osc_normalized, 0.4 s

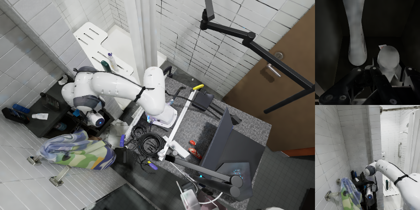R 584 190 -65, 83 -16 -53, -19 -98 1, 31. Camera -177 304 1267, 15 -29 -94, -89 -46 0

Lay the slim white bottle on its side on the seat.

[0.004, 0.005, 0.004, -0.002, -0.007, -0.001, 1.00]
